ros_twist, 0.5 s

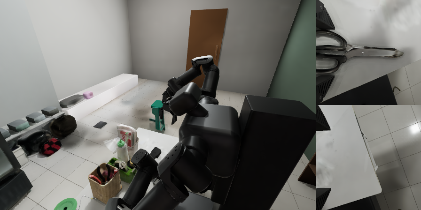R 273 -383 176, 5 7 -100, -94 35 -2, 106. L 216 -15 -2, -11 -32 -94, -94 34 -1, 90. Camera -25 560 836, 33 -83 -45, -93 -37 0

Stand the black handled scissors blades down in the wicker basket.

right_twist: {linear: {x: 0.000, y: 0.000, z: 0.000}, angular: {x: 0.00, y: 0.00, z: 0.00}}
right_gripper: {position: 0.106}
left_twist: {linear: {x: -0.002, y: -0.002, z: 0.004}, angular: {x: 0.00, y: 0.00, z: -0.01}}
left_gripper: {position: 0.054}
